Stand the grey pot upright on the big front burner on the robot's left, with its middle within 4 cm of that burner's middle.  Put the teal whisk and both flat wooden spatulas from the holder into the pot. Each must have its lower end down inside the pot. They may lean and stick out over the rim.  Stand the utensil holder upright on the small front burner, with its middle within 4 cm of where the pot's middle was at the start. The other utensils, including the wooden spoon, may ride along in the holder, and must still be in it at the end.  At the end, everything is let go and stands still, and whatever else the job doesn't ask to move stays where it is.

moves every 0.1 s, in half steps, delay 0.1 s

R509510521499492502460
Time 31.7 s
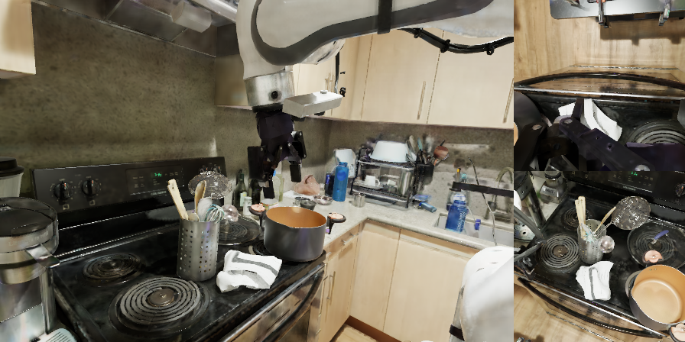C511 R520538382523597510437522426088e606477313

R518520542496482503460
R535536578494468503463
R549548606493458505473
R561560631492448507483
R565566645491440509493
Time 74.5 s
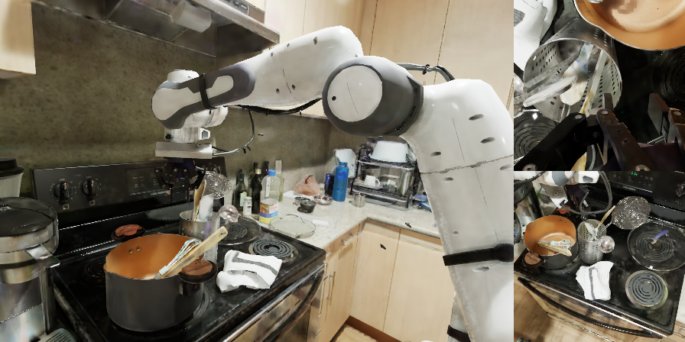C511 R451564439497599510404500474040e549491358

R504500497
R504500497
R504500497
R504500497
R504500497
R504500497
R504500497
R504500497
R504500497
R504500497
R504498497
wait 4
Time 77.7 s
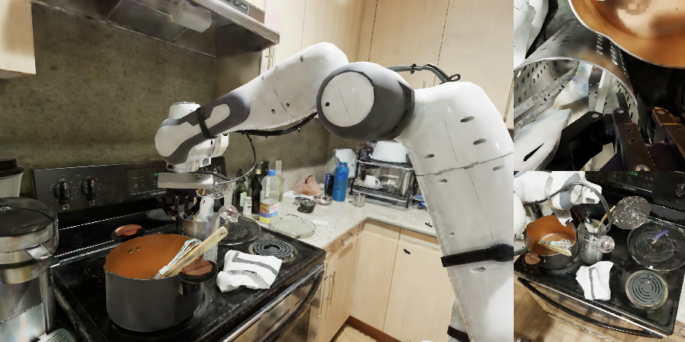C511 R452583441496599511403499474007e547493359

R496504503500500500493
hold
hold
hold
hold
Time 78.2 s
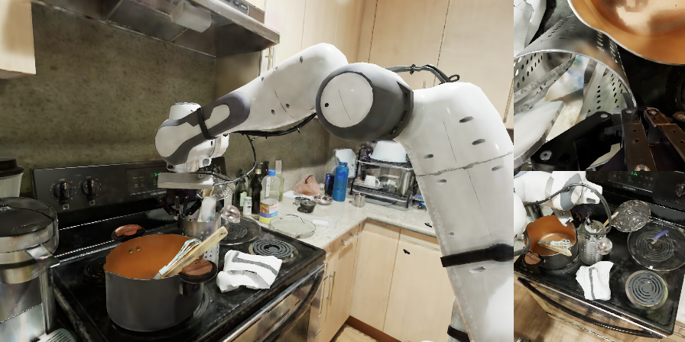C511 R451583441495599511403498474005e547494360

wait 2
R495480502
R494458503
R490422506
R488384509
R489352512
R492334514
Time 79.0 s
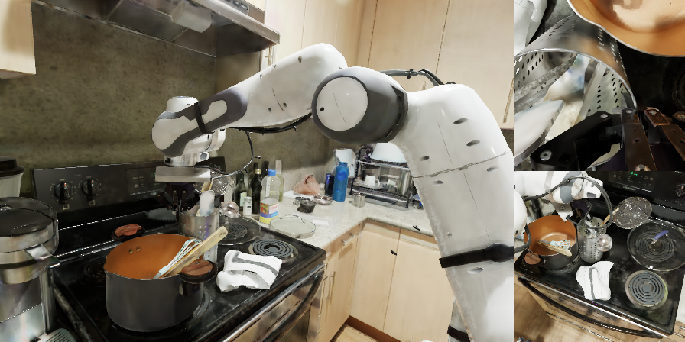C511 R450575442497599510403500474005e546495361

R515338526
R541348538
R579384552
R611412560
R633436561
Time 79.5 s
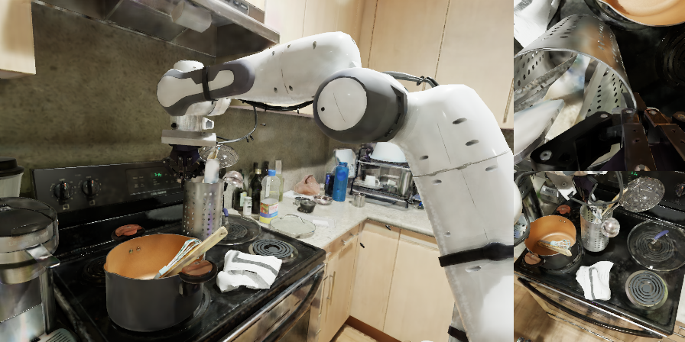C511 R456554450496599511403499475005e549494362

R645450556
R651460548
R650462543
R646466541
R643468543504498505496
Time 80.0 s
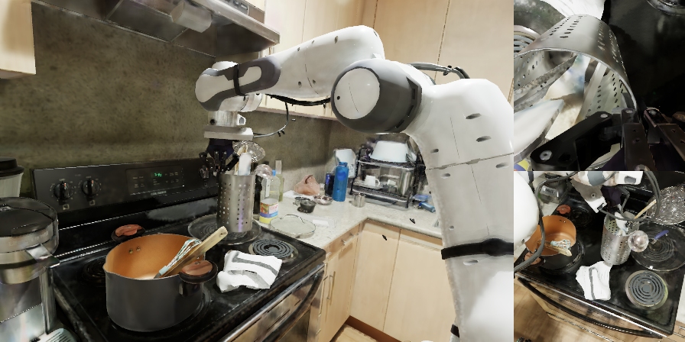C511 R481552464498600509403500475005e558489364

R641472547504498505496
R638474548504496505496
R636476551504496505496
R632478554504498505496
R625488554506498506496
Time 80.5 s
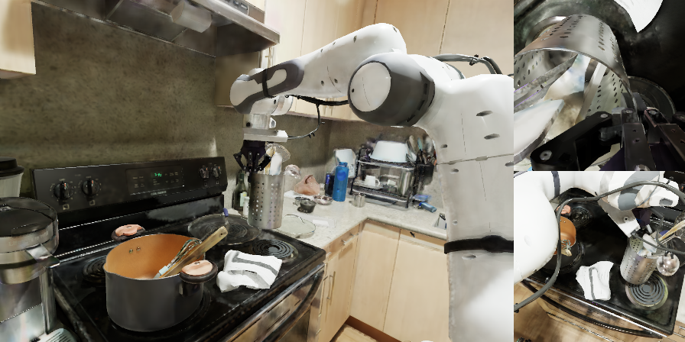C511 R506553476498600508403500475005e565487365

R617500552506498506496
R593520539506498506496
R572538528507498504496
R542556514505498503496
R524566506505498503496
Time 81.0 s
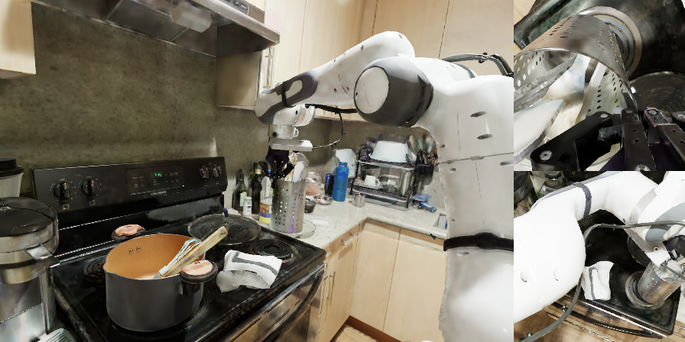C511 R524563485497600508403500475005e569487368

R512562502505498503496
R510554503507498504496
R511540501507498504496
R509530500507498504496
R509516500507498504496
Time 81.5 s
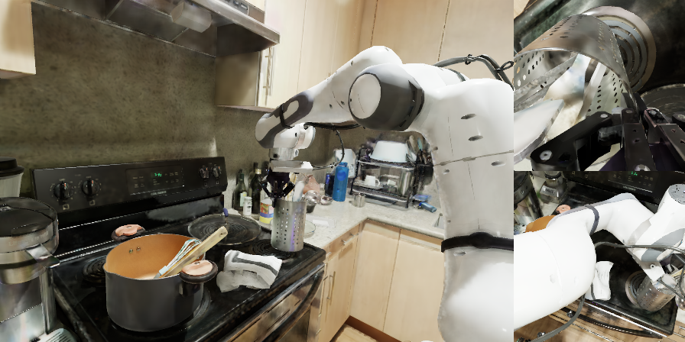C511 R524579486497600508403500474005e568489370

R509508500507500504496
R508506498505500503496
R510512494
R511512492
R510512490
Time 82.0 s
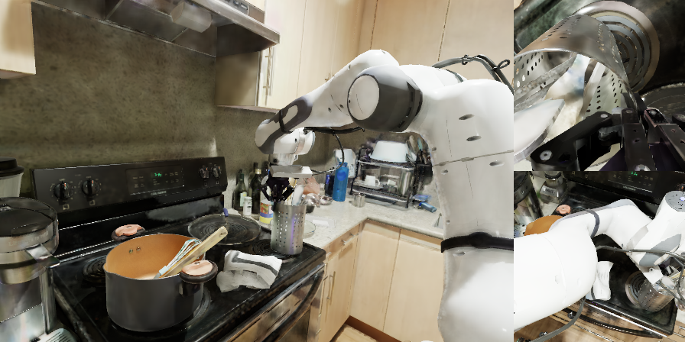C511 R524581487497599510403499474005e568489370

R510512490
R511512488
R511512488
R511510488
R511510488
R511510488
R506506494502500501536
R501500498502500501536
R500498500502500501533
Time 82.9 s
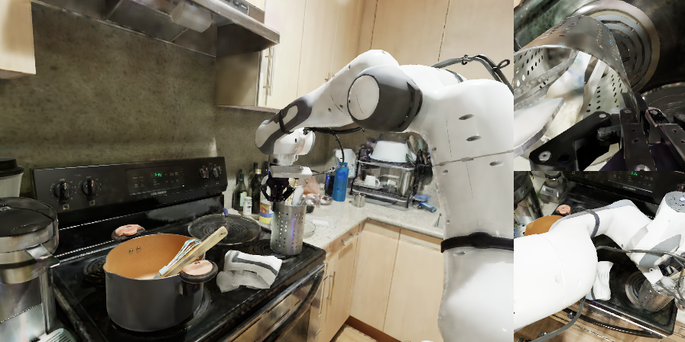C511 R524581487497599510403500474016e568489370

R500494500501500503524
R500490500503500504514
R500488500503500504506
R502462496
R503436495
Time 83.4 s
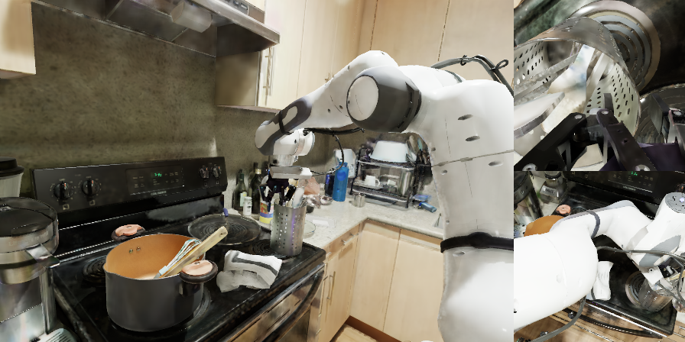C511 R524581487497599510403499474041e568489370

R504402484
R509374471
R507358454
R506354439
R501360423
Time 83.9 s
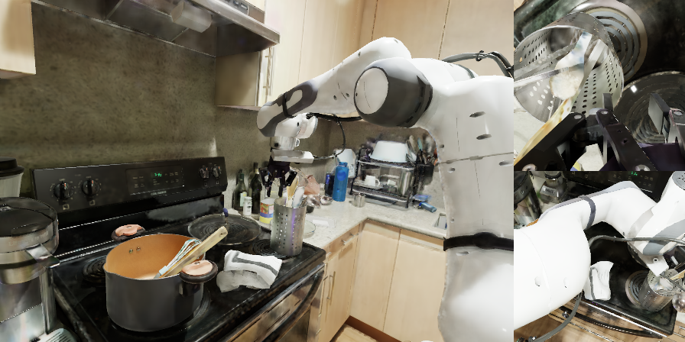C511 R523562485494599511404497473041e570486366

R496370411
R497396418
R500420429
R508454452
R513480468500504496500
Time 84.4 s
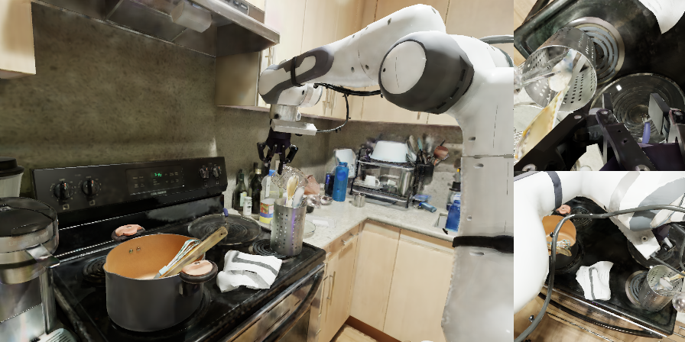C511 R519543474493599511404497472041e574481358

R516494479500504496500
R516500484500504496500
R516498484
R516498484
R511496483
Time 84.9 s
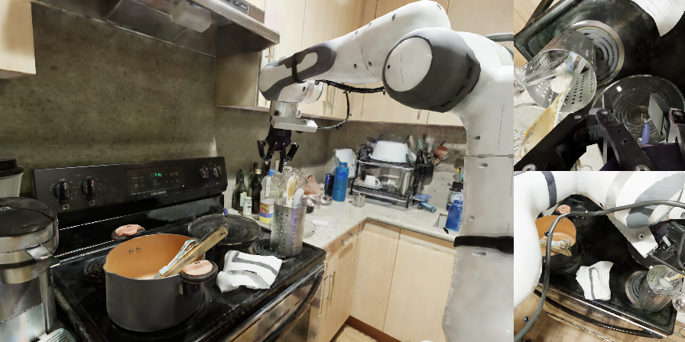C511 R520543473495599511404498473041e575480356

R509494484
R505494487
R504496493
hold
hold
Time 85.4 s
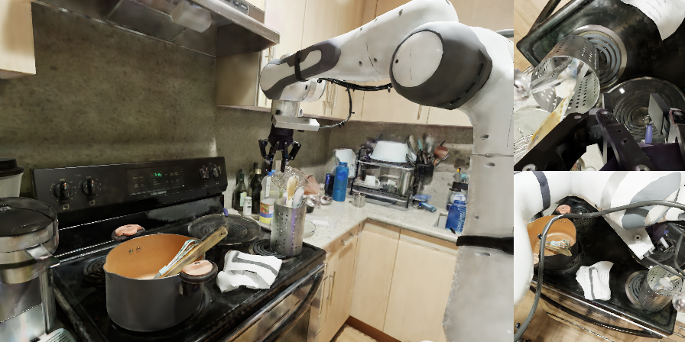C511 R522542471496599511403499474041e576479355

R498504504
R497502505
R497502505
R497500505
R497500505
R497500505
R497500505
R497500505
R497500505
R497500505
R499500506
R499500506
R499500506
R499498506
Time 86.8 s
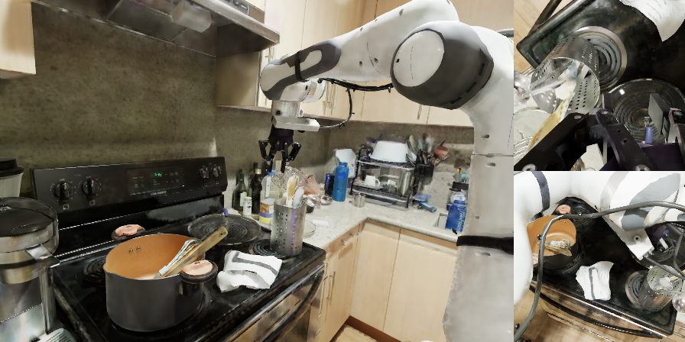C511 R521542471496599511403499474041e576479354

R500498504
hold
hold
hold
hold
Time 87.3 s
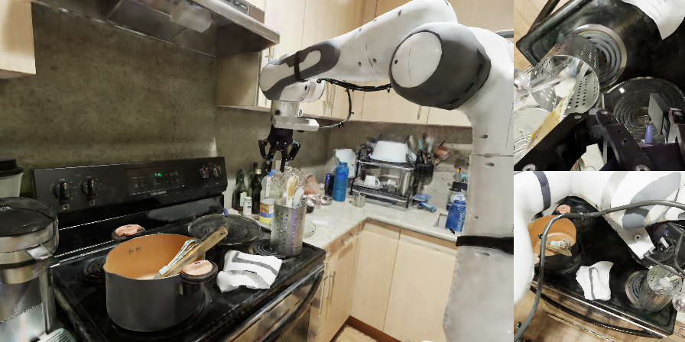C511 R521542471496599511403499474041e576480355

hold
hold
hold
hold
hold
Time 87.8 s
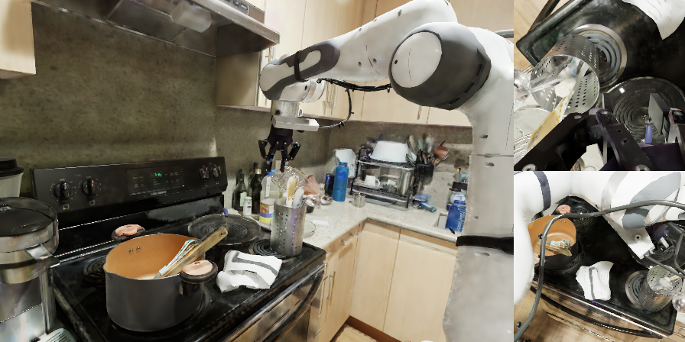C511 R521542471496599511403499474041e576480355

hold
hold
hold
hold
hold
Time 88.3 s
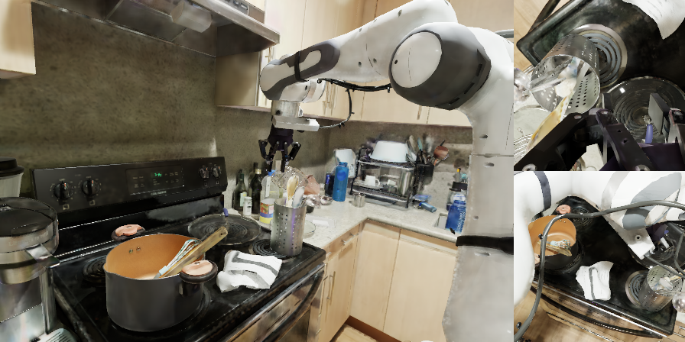C511 R521542471496599511403499474041e576480355

done
